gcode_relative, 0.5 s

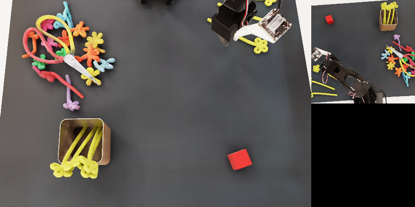R 115 155 49, 13 13 -98, 73 -69 0, 18. Camera 385 14 561, -24 -1 -97, -4 100 0

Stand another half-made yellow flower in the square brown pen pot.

G91 G1 X-11.2 Y6.6 Z-2.8 A0.1 B-0.8 C6.7 S16.9
